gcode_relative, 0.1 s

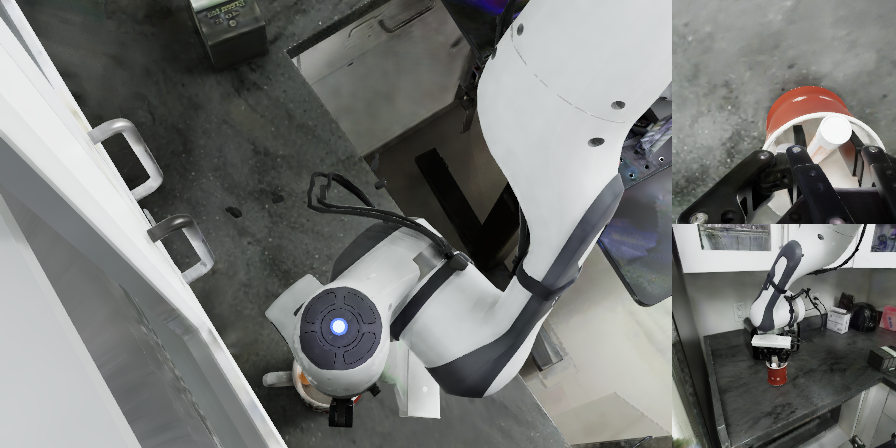R 589 179 79, -4 1 -100, 52 85 -1, 32. Camera 652 271 1056, -14 -26 -95, -88 47 0

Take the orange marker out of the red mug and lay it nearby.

G91 G1 X-0.8 Y-0.3 Z0.8 A-0.1 B0.0 C0.0 S32.0
